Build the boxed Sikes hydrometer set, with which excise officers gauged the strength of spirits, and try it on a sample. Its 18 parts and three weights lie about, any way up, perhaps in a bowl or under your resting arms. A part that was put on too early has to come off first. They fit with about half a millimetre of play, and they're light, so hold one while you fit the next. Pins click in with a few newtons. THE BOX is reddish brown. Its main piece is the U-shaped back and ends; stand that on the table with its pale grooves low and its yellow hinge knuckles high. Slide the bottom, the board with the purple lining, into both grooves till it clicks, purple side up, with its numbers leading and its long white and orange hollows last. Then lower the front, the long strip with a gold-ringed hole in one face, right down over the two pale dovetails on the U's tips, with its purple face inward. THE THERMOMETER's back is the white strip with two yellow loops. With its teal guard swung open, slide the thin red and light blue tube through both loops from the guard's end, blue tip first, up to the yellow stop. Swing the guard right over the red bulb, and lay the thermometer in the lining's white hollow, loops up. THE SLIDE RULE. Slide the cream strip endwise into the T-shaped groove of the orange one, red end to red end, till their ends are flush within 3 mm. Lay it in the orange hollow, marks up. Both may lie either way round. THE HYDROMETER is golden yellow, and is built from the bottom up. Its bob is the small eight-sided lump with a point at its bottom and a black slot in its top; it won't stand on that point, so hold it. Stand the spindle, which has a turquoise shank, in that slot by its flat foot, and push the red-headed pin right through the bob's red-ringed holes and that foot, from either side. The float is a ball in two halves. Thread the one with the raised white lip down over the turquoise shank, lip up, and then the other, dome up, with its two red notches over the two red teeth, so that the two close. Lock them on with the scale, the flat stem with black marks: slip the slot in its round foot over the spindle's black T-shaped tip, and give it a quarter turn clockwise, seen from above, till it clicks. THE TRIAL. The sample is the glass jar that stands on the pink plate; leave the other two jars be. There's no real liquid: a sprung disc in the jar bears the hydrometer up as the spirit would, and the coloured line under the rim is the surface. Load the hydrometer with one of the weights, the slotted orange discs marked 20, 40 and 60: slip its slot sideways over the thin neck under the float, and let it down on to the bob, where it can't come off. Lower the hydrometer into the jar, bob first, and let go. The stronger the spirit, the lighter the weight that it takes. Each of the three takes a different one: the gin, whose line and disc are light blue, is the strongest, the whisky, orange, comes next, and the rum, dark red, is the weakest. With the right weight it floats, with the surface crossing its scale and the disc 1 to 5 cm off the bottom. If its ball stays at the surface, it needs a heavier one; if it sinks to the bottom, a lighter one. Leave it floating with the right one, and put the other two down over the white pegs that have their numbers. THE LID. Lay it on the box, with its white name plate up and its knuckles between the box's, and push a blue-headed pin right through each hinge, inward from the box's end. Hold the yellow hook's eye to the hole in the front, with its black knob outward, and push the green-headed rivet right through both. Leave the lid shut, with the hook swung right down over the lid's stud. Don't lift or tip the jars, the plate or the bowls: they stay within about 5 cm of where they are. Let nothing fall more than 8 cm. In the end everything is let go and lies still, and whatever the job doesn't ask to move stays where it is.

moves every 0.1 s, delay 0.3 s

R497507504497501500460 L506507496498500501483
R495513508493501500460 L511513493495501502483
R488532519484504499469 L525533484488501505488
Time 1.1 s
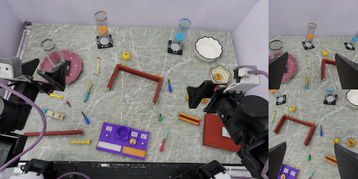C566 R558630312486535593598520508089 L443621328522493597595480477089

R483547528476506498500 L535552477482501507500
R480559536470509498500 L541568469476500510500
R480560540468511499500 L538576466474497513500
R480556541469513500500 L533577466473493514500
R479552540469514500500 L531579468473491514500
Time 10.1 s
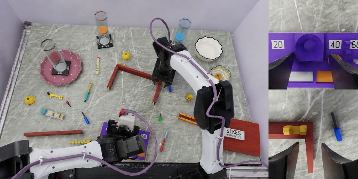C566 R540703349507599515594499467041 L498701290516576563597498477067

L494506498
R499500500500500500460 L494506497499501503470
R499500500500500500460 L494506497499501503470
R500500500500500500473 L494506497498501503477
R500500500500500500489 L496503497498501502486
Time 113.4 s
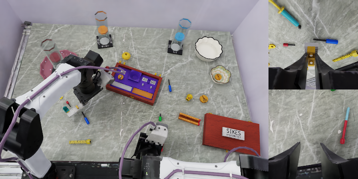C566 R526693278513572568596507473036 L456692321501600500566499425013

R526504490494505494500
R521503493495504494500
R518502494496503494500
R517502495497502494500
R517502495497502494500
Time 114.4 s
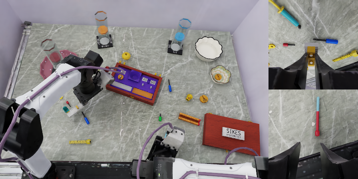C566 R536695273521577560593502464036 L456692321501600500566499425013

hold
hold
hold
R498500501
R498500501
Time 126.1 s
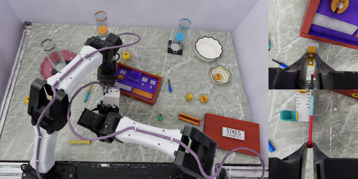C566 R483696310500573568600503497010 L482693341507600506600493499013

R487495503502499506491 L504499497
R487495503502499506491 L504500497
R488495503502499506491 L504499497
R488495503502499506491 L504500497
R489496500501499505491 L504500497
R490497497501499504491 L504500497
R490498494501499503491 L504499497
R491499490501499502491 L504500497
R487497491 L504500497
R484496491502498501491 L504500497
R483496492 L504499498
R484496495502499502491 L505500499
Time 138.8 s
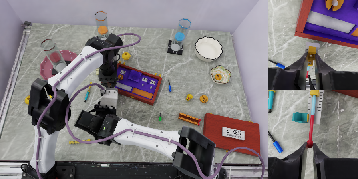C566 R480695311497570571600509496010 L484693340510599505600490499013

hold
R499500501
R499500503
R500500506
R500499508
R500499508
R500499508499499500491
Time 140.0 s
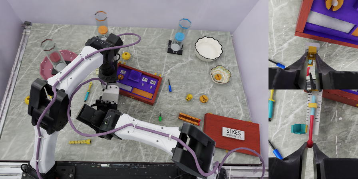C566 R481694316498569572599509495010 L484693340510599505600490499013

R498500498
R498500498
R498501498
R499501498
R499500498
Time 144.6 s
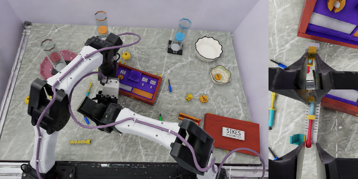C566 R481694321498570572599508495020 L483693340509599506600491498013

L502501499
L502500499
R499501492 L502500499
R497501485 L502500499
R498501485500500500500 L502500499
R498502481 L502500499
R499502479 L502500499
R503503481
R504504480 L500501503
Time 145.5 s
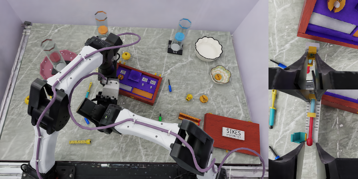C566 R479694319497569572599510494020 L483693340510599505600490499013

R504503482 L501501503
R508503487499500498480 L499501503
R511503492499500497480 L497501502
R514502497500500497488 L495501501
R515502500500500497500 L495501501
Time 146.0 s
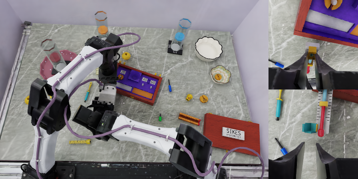C566 R476694314495569572599513495012 L484693339511599504599489500013

R515501501500500496500 L495501501
R514498501500500497500 L496501501
R513497501 L497501500
R513497501500500497500 L498501500
R514497501500500497500 L498501500
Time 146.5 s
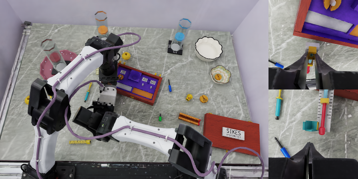C566 R476695314495569573599514495000 L484693340511599505599489500013

R514498499500499496500
R514498498499499496500
R514498498499499495500
R515498497499499495500
R514498497499499496500
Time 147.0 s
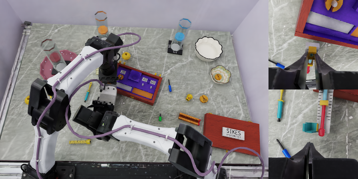C566 R476694315494568573599515494000 L484693340510599505600490499013

R511497497499499496500
R507497498
R503499499
hold
hold
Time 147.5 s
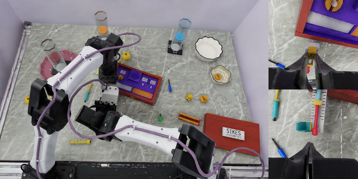C566 R479694315495569573599512495000 L484693340510599505599490499013

hold
R498500501
R497499501
R497500501
R497499501
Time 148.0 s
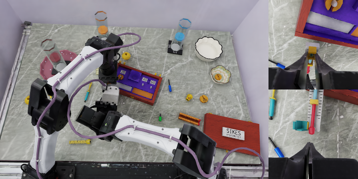C566 R480694314497569572599510495000 L484693340510599505599490499013

R497499501
R498499501
R498499501
R498499501
R498500501
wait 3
R499500502
R500500504
R500500505501501500500
R500500506
R500500506
R500500507501500498500
R501501510
R501501513
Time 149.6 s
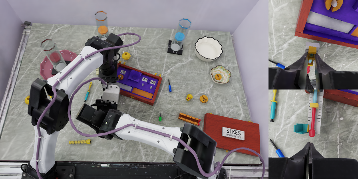C566 R480693316497569572599511494000 L484693340510599505599490499013

R503505512
R503508511500499497500
R501507508 L500501496499500500490
R500506506501499498500 L501501493498501501490
R499505505501500499500 L500501491497501501490
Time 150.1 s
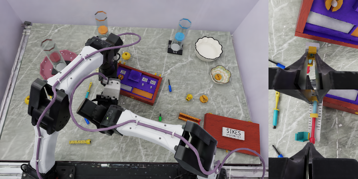C566 R481691320497568573599511493000 L484693340510599505599490499013

R500504505502501499500 L500499492497501501490
R500504505 L501499493
R500505504 L501499494
R499506501501500498500 L501498498499500500490
R498507498500499498500 L501498501501500500490
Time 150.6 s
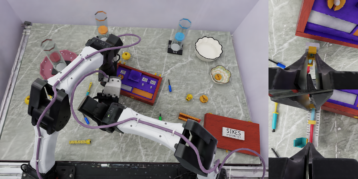C566 R481691322497568573599511493000 L483694339509600504600491499013

R497508496 L500498505502499500490
R497508495499498498500 L500498505
R498508496 L500498505
R498508497 L501498504
R499508497 L502498504
R499508497 L502498504
R499508497 L502497504
R499508497 L501498504
R499508498 L502498504
R499506498 L502498504
R499505498 L502498503
R500505497 L502498502
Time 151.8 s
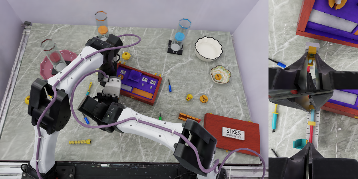C566 R481692322497568573599511493000 L483694339508600504600492499013

R501505497 L502499500
R501504497 L502499499
R501502498
R501501499
R502501499
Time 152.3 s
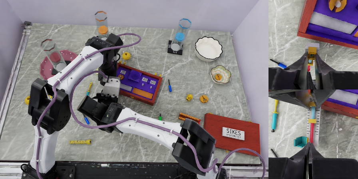C566 R480692321497568573599511494000 L483694340508600506600492499013

R502501500
R502501500
R502500500
R502501500
R502501500
R502501500
hold
R502500500
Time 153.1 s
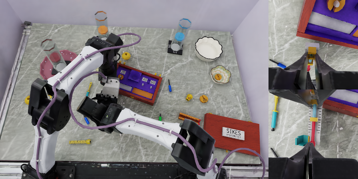C566 R480693321497568573599510494000 L483693340509599506600491499013

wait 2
R501501494
R500502489
R500504487502499500500
R501506487504498500500
R500503492505499501500
R496493500508500505500
R492485506509500507500
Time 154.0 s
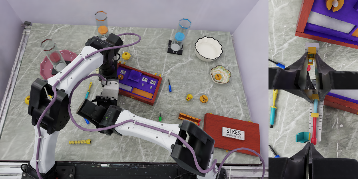C566 R481697317498570572600507497000 L484693340510599505600490499013

R492484507510500507500
R494479513509501506500
R495475519509502506500
R496474522509502506500
R496474523508502506500
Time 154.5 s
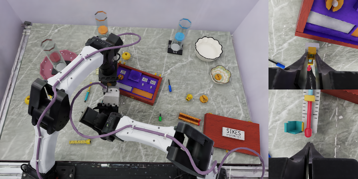C566 R482701315497569572600506499000 L484693340510599505600490499013

R497473524509503506500 L499501495499501501490
R498471523510504506500 L500502490496502501490
R497470522510505506500 L499502485494502501490
R496469521511505507500 L498503482493502502490
R496469520511505506500 L498503484493502502490
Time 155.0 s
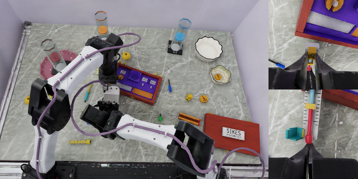C566 R482701318497568573600506499000 L484693340510599505600490499013

R496469519510504507500 L498503485494502502490
R496469519510504507500 L498503485494502502490
R495471516510504506500 L498502488495501501490
R494472514509503506500 L498502491496501501490
R493473512508503506500 L498502494498501501490
R492475510508502506500 L498502497499500501490
R491476507507501506500 L498501500500500500490
R492476507507501506500 L498501501
R493476509507502506500 L498501500
R493476509507502506500
R493476509507502506500
R493476509507502506500
R493476509507502506500
R493477509507502506500
R494478508506502505500
R495483507505501504500 L499501497
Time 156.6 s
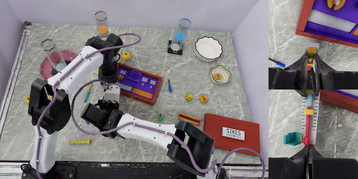C566 R482700319497567574600507498000 L483693339509599504600491500013

R497489506503501502500 L499501496
R498495504 L499500496
R499499502 L499499497
R500503499 L500498498
R501506497 L501498500
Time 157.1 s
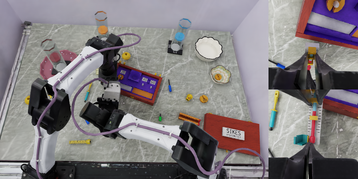C566 R480694321495562578599512497000 L483694339509599505600491500013

R501506497498499498500 L501498500
R501506497 L501498501
R502506497 L501498501
R502506498 L501498501
R502506497 L501498501
R501506497 L500498501
R501506497 L500498501
R502506498 L500498501
R502506498 L500498501
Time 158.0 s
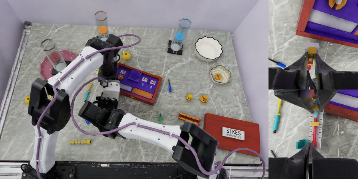C566 R480693322495561579599512497000 L483694339509600503600491499013

R501505498 L500498501
R501505498 L500498501
R501504499 L500498501
R502504500 L500498501
R502504500 L500498501
R501501501 L500498501
R501498501500500500500
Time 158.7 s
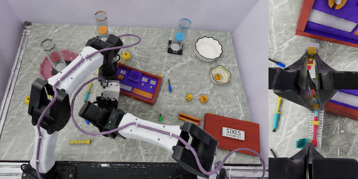C566 R480693321494562578599512498000 L483694339509600503600491499013

R499496496
R496494490501499501500
R495494482 L499501493499497501490
R495495475500500502500 L499502487497494502490
R490495467496498505500 L497504477495488502490
R488494465493498507500 L495507470492483503490
R490492474494499508500 L496510474492485502490
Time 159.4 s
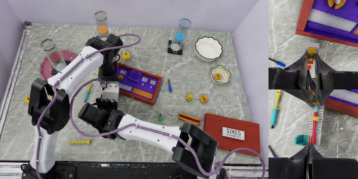C566 R480694317494564577600509500000 L483693338509600504600491499013

R489490476492498510500 L499509480494486502490
R487487478492498511500 L501510483495487501490
R485485478491497511500 L501510483495488501490
R486483481493498511500 L503509487496490501490
R487482491496499510500 L505508491498492500490
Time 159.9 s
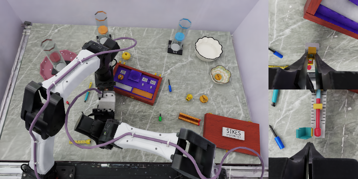C566 R477697307491570570599510503000 L480693330506600498599494513013

R488479501498500510500 L505508492498494500490
R488477507499501510500 L504509492498494500490
R489477510500501509500 L504508494498495500490
R490478511501501509500 L504508494498495500490
R492480512501501508500 L504508495498496500490
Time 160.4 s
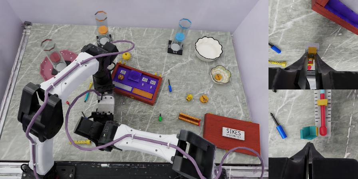C566 R475698303487575565599513505000 L479693327505600496598496520013

R492482512501500507500 L504508495498496500490
R491482509501500507500 L504508495498497499490
R490482507502500507500 L504508495498497499490
R490482507503500507500 L504508495498497500490
R491482507503501507500 L504507495498497500490
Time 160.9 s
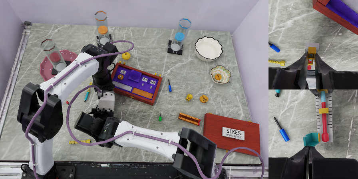C566 R475697306486576564599514504000 L479693327505600496598496521013

R491482508503501507500 L503505495
R490481508503501507500 L503504496
R490481508504502507500 L502502496
R491482509504502507500 L501501496
R494485508503502506500 L501501496
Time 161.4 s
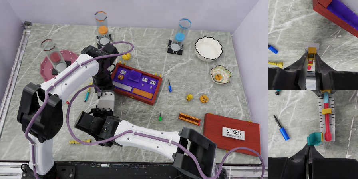C566 R475697305485577563599515505000 L480695327505600496597496524013

R497489506503502504500 L499501497
R500494501 L497500501
R501501497 L496501503
R502505496 L496501504
R502505497 L497501504
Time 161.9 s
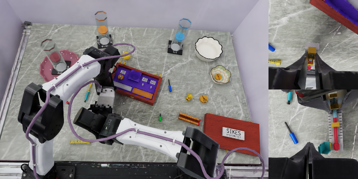C566 R472692308481573566598522504000 L481695325506600493597496524013

R503506497 L497501504
R503506497 L498501503
R502505497 L499501503
R502505497 L499501503
R502505497 L499501502
R502505497 L500500502
R502505498 L500500502
R502504498 L500500502
R501504499
R501504499
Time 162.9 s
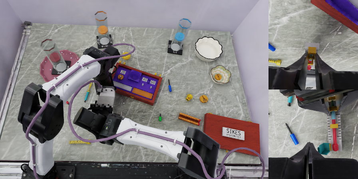C566 R473692308482573566598521504000 L481695325505600493597496524013

R501504499
R501503500
R503502500
R506501501
R510498500
R514496499
R517492500
R517486502
R518484503
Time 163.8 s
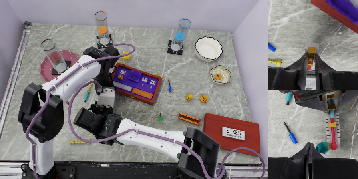C566 R474693308483574566598519504000 L481695325505600494597496524013

R519487504
R520493505
R519498506
R514500505
R510502504
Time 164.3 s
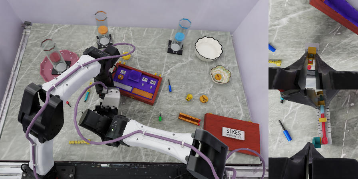C566 R479691307484574566598519503000 L481695325506600494597496524013

R506500503
R503499502
R502497502
R502496502
R501489500
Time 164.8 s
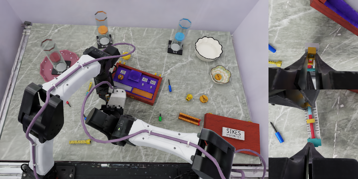C566 R483692308485573566598519502000 L481695326505600495597496524013

R500481498
R499478498
R499476498
R496478499
R496481499499498502500
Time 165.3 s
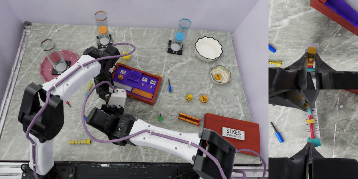C566 R484691308485573566598518503000 L481695326505600495597497524013

R496485499
R496487499
R496487499500498503500
R495487500500498503500
R495488500500499503500
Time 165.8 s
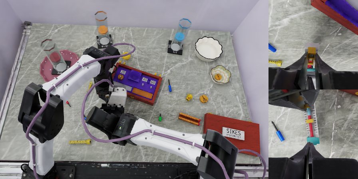C566 R484689307485574566598517503000 L481695325505600494597497524013

R496490501
R498496500
hold
R501503500
R501502500
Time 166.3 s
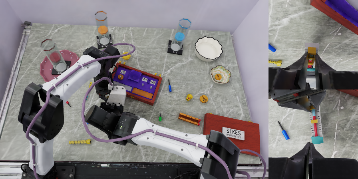C566 R482685307482573566598520504000 L481695325505600494597497524013

R501502500
R501502500
R501502500
hold
hold
R501502500
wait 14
R502497491 L501499504500495499490
R504494481500499500500 L501498508499490499490
R512499499504502496500 L504495519497477498490
R519503520508506492500 L507493528495465497490
R522511551512510488500 L509493535493452496490
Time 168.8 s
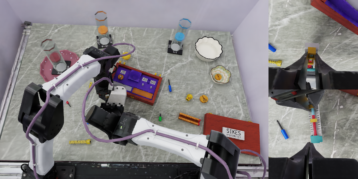C566 R484686306483574565598519504000 L481695326506600494597496525013

R523521570515511485500 L510492537490443496490
R517524568514509485500 L512491537489440496490
R507518556512506488500 L514491537488439495490
R496502538511502494540 L513500529489448496490
R490491528510501498540 L510509521490457497490
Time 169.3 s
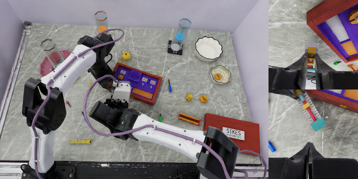C566 R493693319499570571600506496000 L484691341513599496572493569013

R490489520508500500540 L507521511492471498490
R492492514506501500537 L506528507495482498490
R493494511505501500533 L504527504497489499490
R494495510504501500521 L503525503498493499490
R494496510504501500500 L503517503499496499490
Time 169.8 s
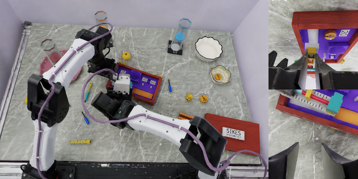C566 R494695327504566575600500495054 L487693349518598495533498594013

R493495509504501500500 L503512502499497499490
R495496508503501500500 L502510501
R497497505 L501510500498497499490
R500498503 L501510500
L501509500
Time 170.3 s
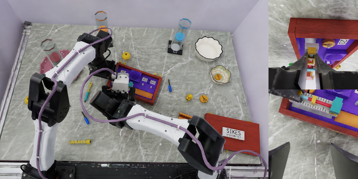C566 R492694329504564577600500494075 L487696350519598496530499595013

L501508499
L501506499
L500503499
hold
hold
